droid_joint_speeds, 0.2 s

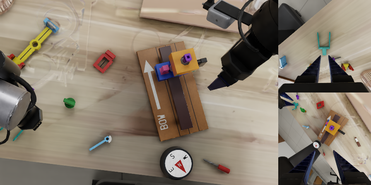R joints -80 -40 62 -95 -99 85 -68, 289 -4 206, -25 28 -93, 71 -60 -37, 64. L joints 17 60 0 -117 54 77 -76, 200 400 40, 0 2 -100, 54 84 1, 28. Camera 126 220 847, 17 -10 -98, 9 -99 12

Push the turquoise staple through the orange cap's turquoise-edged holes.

[0.00, 0.00, 0.00, 0.00, 0.00, 0.00, 0.00, 0.37, -0.05, -0.08, -0.12, 0.13, -0.09, -0.08, 0.05, 0.73]
